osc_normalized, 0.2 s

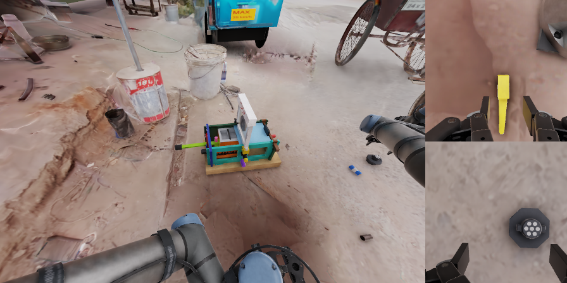R 641 -828 110, 22 -19 -96, -65 -76 0, 85. L 108 -149 89, 6 -25 -97, -98 -21 0, 38. Camera 94 4 750, 66 6 -75, 6 -100 -3

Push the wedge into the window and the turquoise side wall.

[-0.074, -0.116, -0.070, 0.008, 0.019, -0.029, -0.96, 0.000, 0.000, 0.000, 0.000, 0.000, 0.000, 0.14]
